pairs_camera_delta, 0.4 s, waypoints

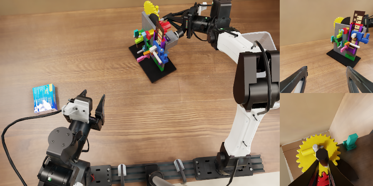R 115 -280 861, -88 -30 36, 9 64 76, 15. L -139 10 694, 26 -84 48, 96 24 -11, 57. Camera 891, -1 -37 -93

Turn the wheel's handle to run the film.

R: position x=-26 y=-17 z=-23 rotation rx=+2.6 ry=-2.7 rz=-2.3 grip=-3 | L: rotation rx=+0.1 ry=+0.0 rz=+0.0 grip=+1
